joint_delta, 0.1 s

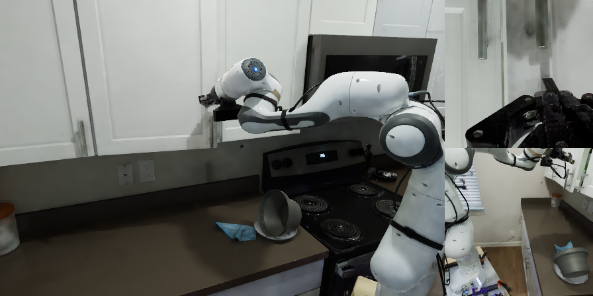R joints -17 -6 15 -100 -46 150 54, 709 -65 627, 82 -41 -41, 44 90 -1, 0. Camera 26 777 794, 56 -77 -30, -81 -59 0

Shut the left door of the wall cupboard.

R493548488551532516454500
